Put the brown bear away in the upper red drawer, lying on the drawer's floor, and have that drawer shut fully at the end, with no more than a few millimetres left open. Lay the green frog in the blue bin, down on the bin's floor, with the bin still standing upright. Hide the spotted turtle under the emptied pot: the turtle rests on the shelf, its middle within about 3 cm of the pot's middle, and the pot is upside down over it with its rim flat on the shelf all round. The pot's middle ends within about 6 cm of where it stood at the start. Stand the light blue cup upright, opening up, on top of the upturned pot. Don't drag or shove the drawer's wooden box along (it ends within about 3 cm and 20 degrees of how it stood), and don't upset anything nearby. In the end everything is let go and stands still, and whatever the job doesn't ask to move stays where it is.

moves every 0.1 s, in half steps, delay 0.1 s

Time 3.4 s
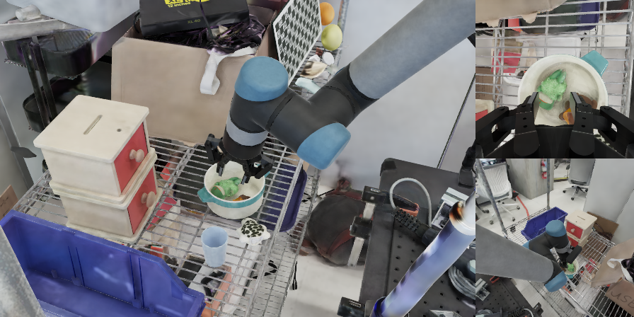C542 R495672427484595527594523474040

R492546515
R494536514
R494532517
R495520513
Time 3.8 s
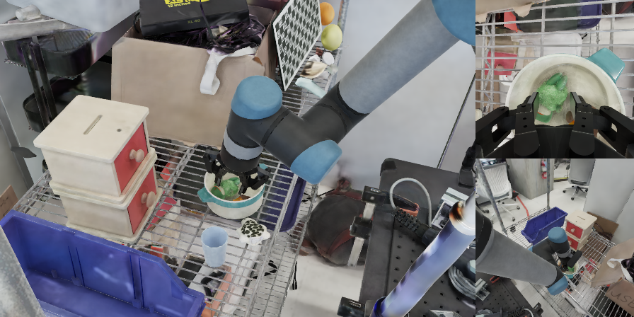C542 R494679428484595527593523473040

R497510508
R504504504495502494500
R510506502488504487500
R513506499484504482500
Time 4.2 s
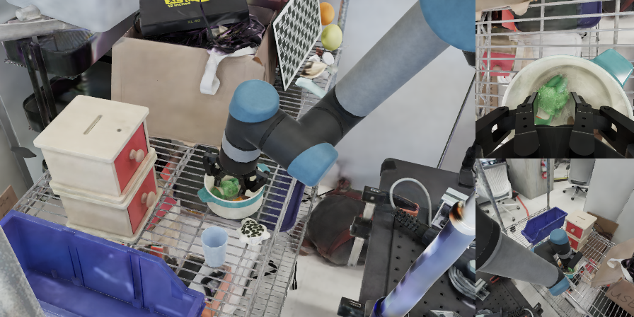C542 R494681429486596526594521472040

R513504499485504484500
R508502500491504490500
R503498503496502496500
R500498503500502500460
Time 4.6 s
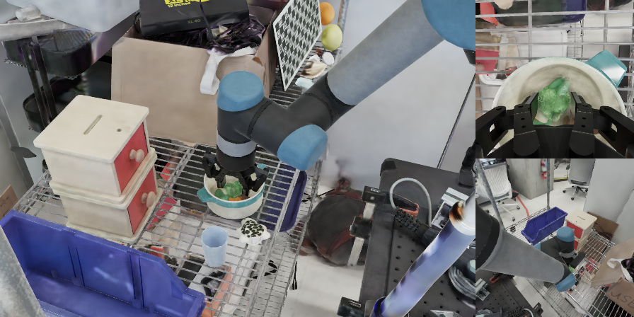C542 R496682428495598518595510469040

R500498503500500500460
R501498501500500500461
R501498501500500500469
R501500501499500501469
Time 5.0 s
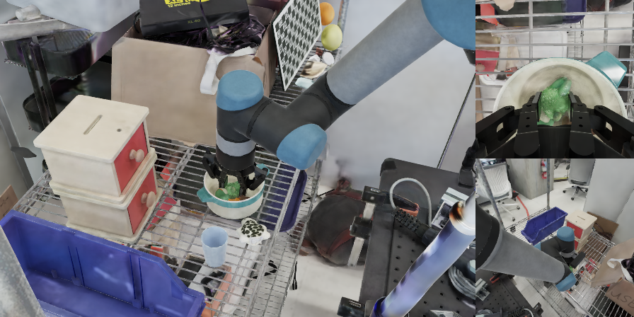C542 R496682429495598519595510469031

R501500501499500501469
hold
hold
R504476499
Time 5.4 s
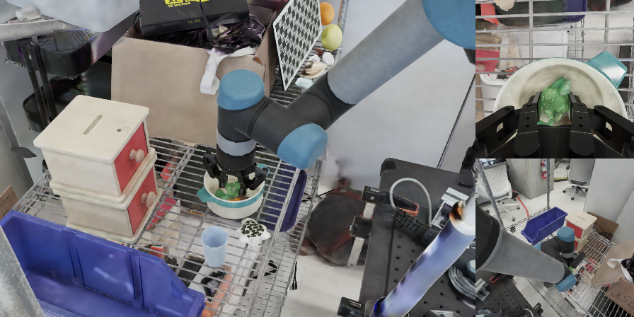C542 R496682429495598518595511470031

R504454496
R501416489
R497392484
R478374455497502500490
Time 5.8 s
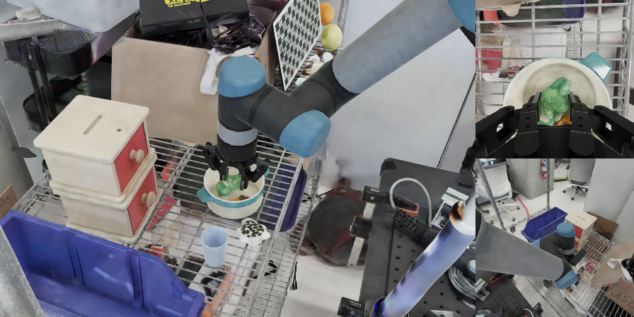C542 R496670427495598518595510469031

R461372430496502498490
R441384399494502500490
R435396389494502500490
R427414380493502501490
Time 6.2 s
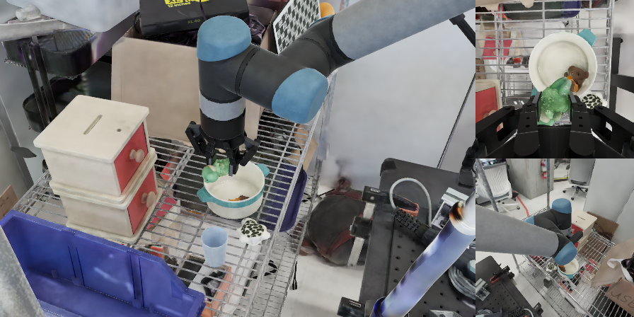C542 R489652414497599514594508468031

R422422379492502500490
R420432373492502500490
R419438369492502500490
R417452367492502500490
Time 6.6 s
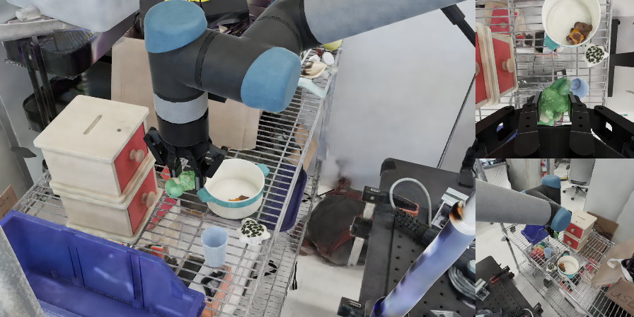C542 R474638388498600509594505466031

R416464366490502498490
R416492366490502498490
R417514364490502498490
R433566388493500498490
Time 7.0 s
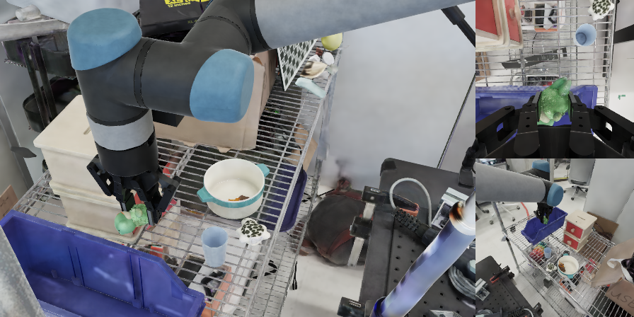C542 R459635363500600503594501465031

R445602410493500498490
R470624452
R483616475
R496604496
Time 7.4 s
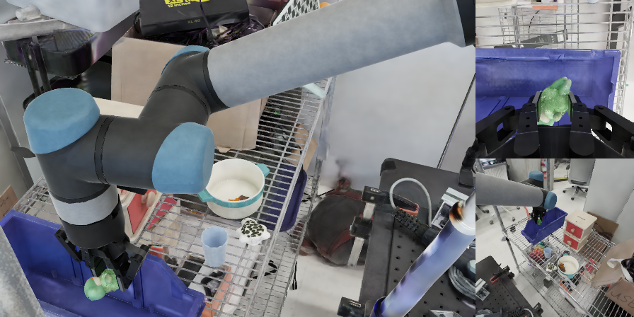C542 R452654352500600500594500465031

R496596496
R499592499
R500592497
R501580499
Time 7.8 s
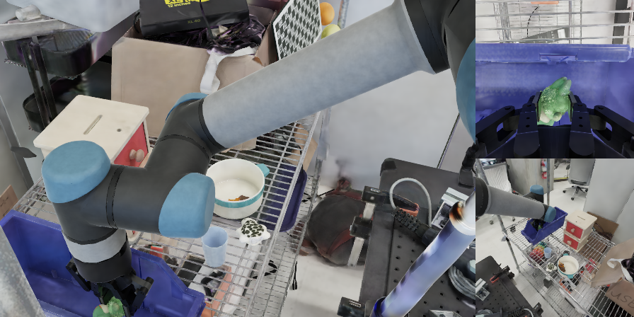C542 R452672352500600500594500465031

R500568497
R499540499
R500518500
R500502500
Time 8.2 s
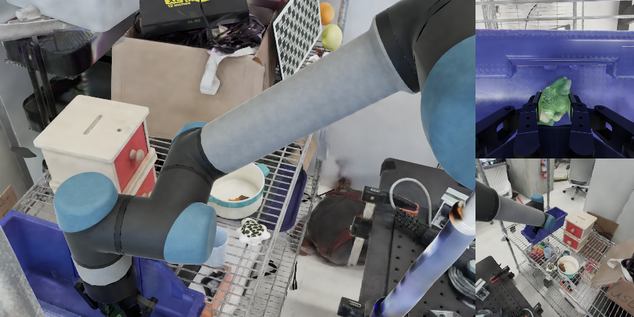C542 R452680352500600500594500465031

hold
hold
hold
R499498499500500500521
R500498500500500500521
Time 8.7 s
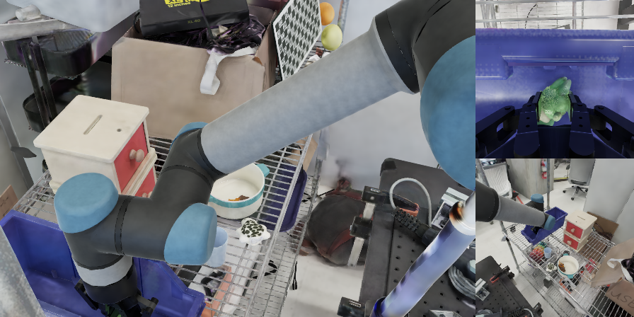C542 R452680351500600500594499465031

R500498500500500500521
R500500500500500500516
hold
hold
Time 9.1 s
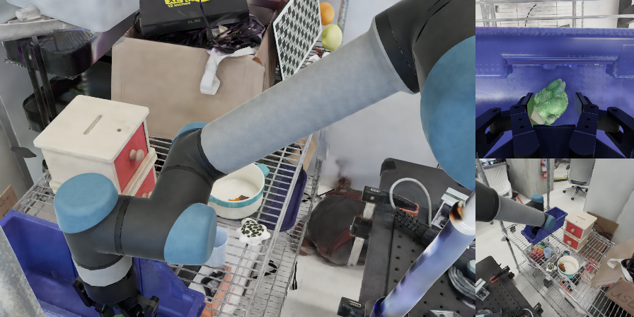C542 R452680351501600500594499465052

hold
R499476501
R499454501
R499420501
R499402501
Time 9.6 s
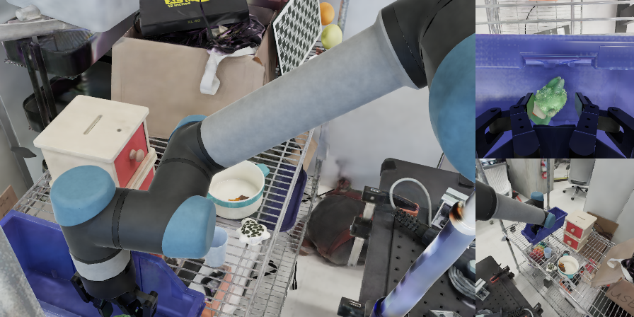C542 R452676351501600500594499465052

R499388501
R497386500
R502376517505488509500
R507366534511474515500
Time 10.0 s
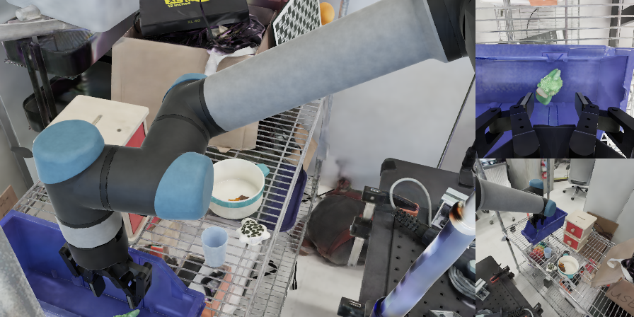C542 R452654352500600500594500467052

R519384572523444528500
R525410596529426535500
R530444613535412541500
R530460613535412541500
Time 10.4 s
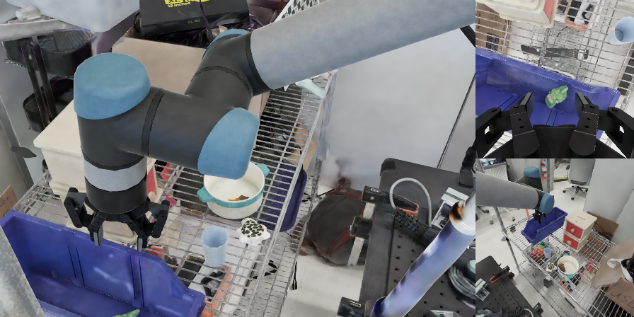C542 R455638364481598510598519502052

R531480612541416539500
R534486612549420536500
R533492611559426533500
R531492612568430530500
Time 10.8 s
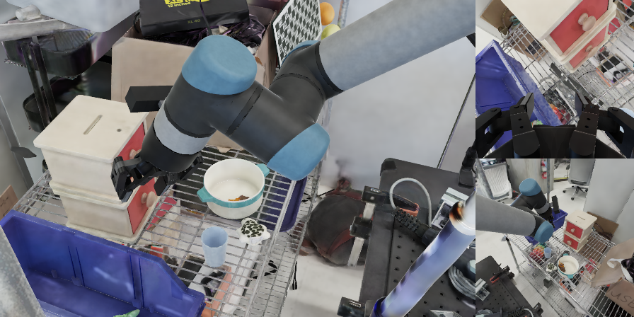C542 R462635387447583518570531564052

R527496610569434529500
R524500607568436530500
R513508586551450524500
R503512562536464516500
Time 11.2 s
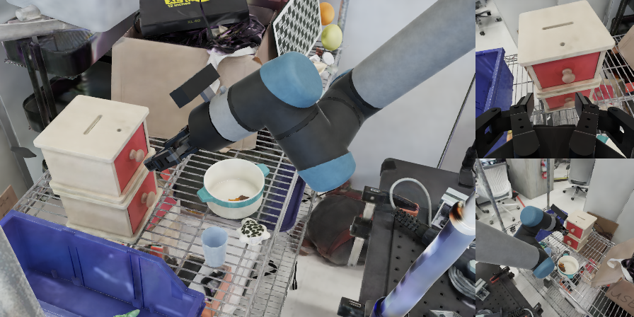C542 R465634404427564524538510592052

R498512531517484506500
R501506513507494502500
hold
hold
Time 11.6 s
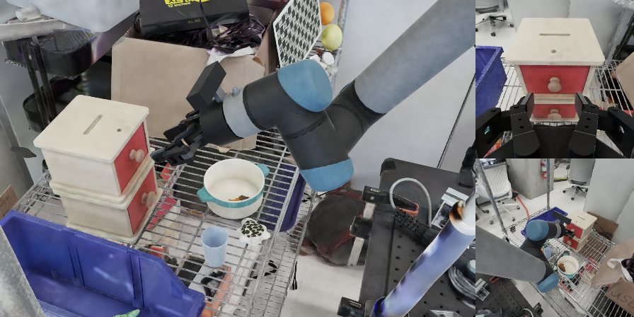C542 R465635410421557522527500596052

hold
hold
R483512505
R464524508500504500500
R454532512
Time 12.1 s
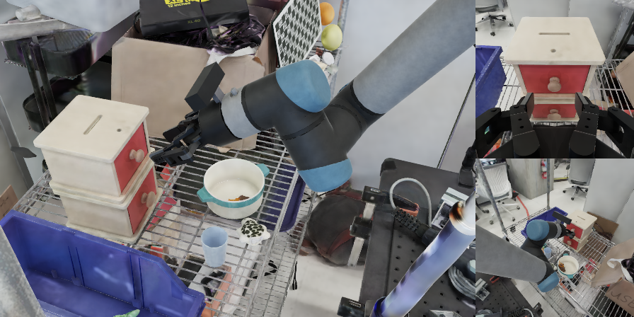C542 R462637411421557523528500596052

R458530511
R461528511
R464528508
R477520505
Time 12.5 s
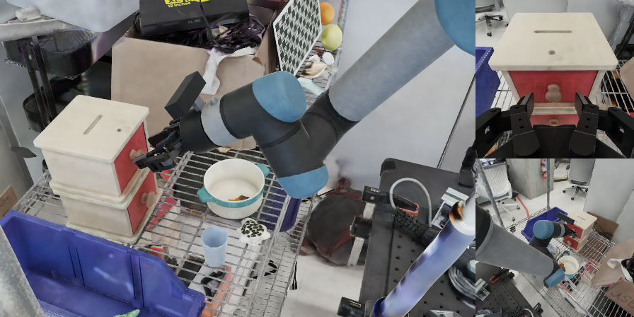C542 R455642413422557524529500596052

R489510502
R496504498
R496504498
R499504499500500500460
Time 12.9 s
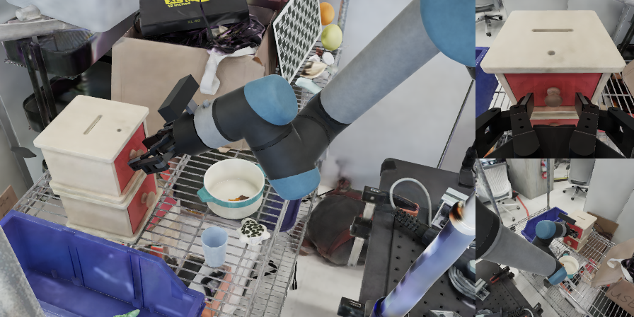C542 R454643413422557524529500596052

R499502499500500500460
R500502497500500500460
R501502499500500500464
R501500499500500500478
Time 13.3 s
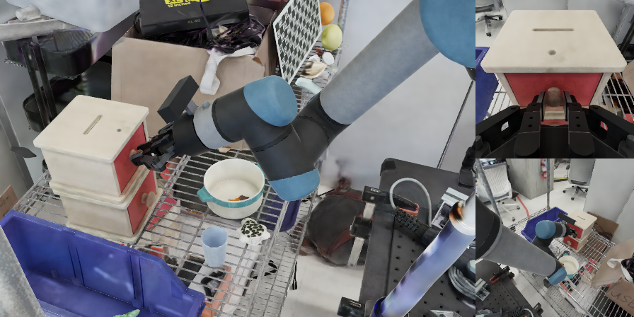C542 R454643413421557524529500596022

R501500499500500500478
R500502500500500500478
hold
R520500492
R540500488
R562500482
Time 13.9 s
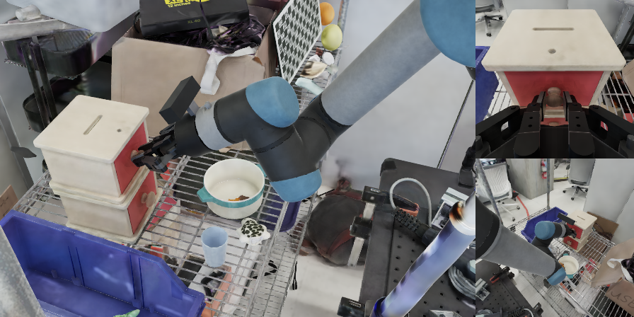C542 R457643412421557524529500596022

R566498481
R572498481
R572498481
R566498483
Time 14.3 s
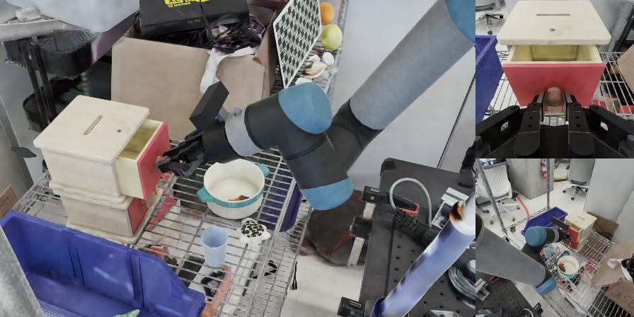C542 R468643409422557524529500596022

R559496484
R534494493
R514494498
R500494503
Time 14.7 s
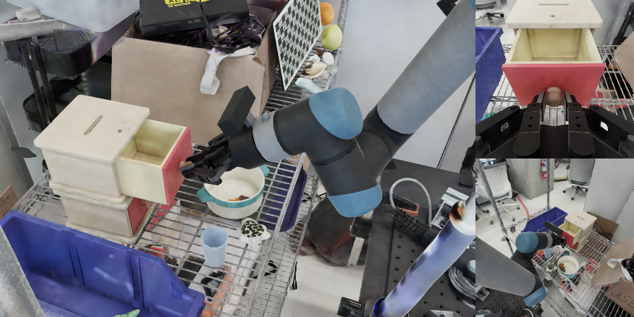C542 R477643406422558524529500596022

R500496503
R500496503
R500496503
R500496503
R500496503
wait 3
R500498500500500500530
R500498500500500500530
R500498500500500500530
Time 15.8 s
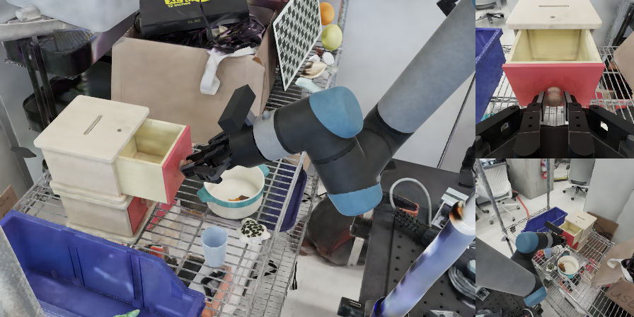C542 R477643406422557524529500596030

R500500500500500500522
R500500500500500500509
hold
hold
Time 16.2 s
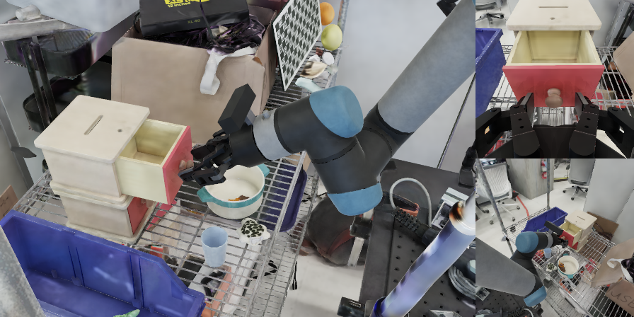C542 R477643406422557524529500596052

R519488494
R537474488
R554472500478522485491
R557480516456542472491
R552494534437562463491
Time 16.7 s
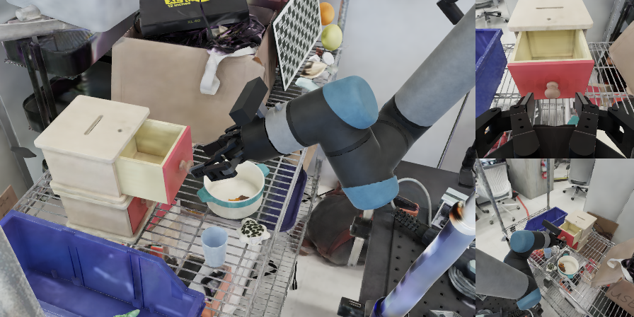C542 R485639406430567525541509591044

R544502536433564461500
R533510540431568460500
R532510541431566460500
R529512541441572456500
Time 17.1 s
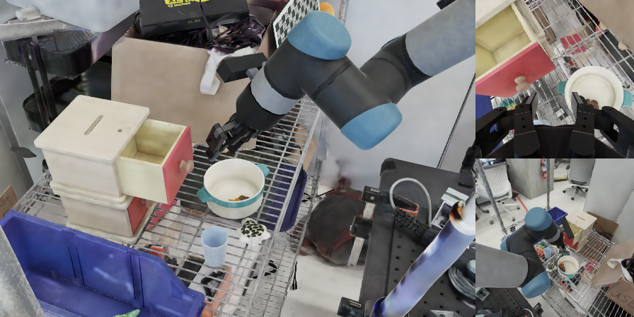C542 R492640413459590514578527557043

R529512544450574454500
R526520541467580446500
R526526541477582442500
R522540536483584437500
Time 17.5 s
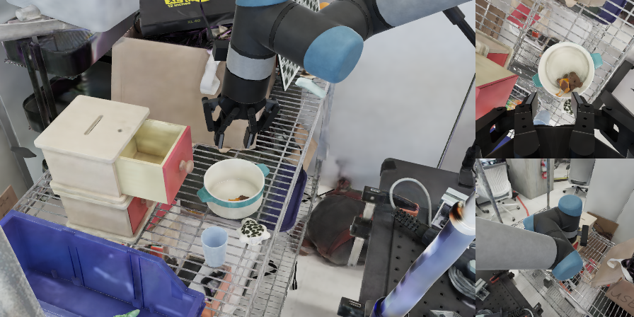C542 R497643421494600501600506506043

R520550534482584438500
R505584523483576443500
R494608514484570447500
R484606501490544466500
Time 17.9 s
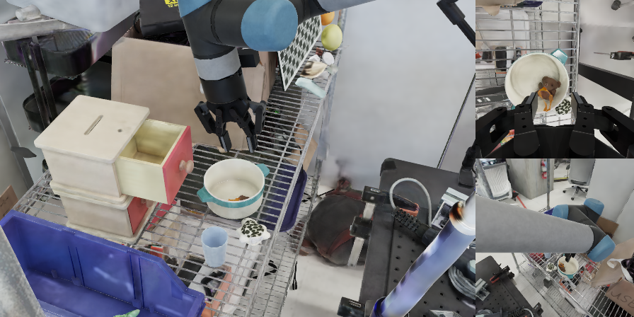C542 R499655426528595485586469460043

R483584491495522483500
R491546490
R495524494
R499506496
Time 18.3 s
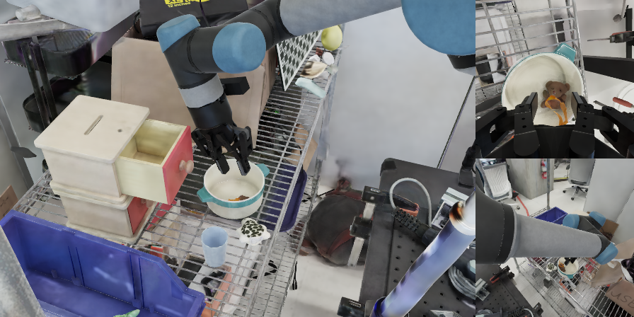C542 R497665426532592480579462452043

R499506496
R499506496
R499506496
R500504497
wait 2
R507524493
R513544488500502500500
